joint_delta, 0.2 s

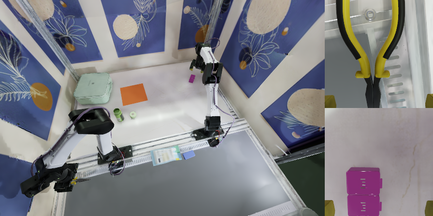R joints -11 145 143 -76 4 23, 523 -422 72, 19 -12 -98, -56 -83 -1, 66. L joints 116 74 42 -50 7 36, -81 512 52, 5 18 -98, 99 -16 1, 67. Camera -272 89 813, 55 -14 -83, -25 -97 1

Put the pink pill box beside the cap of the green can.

R517506510443488530501 L497499505500500500499
